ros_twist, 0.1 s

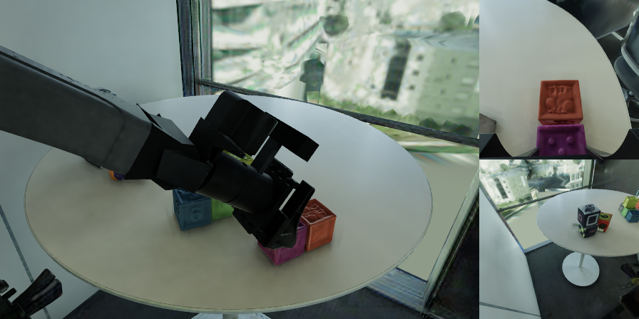R 496 -259 36, 71 -36 -61, -46 -89 0, 45. Camera 149 -409 374, 73 48 -49, 56 -83 2

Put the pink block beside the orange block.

twist: {linear: {x: 0.011, y: -0.006, z: -0.006}, angular: {x: 0.00, y: 0.00, z: 0.00}}
gripper: {position: 0.036}
